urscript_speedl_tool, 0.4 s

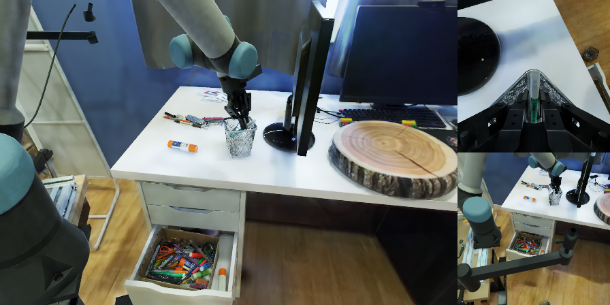R 55 371 701, 30 93 -19, -52 -1 -86, 13. Camera 490, 1 57 82, 100 -1 0

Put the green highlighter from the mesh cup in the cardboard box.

speedl(in_tool([0.021, 0.000, -0.047, 0.00, 0.00, 0.00]), a=5)
rq_move(254)
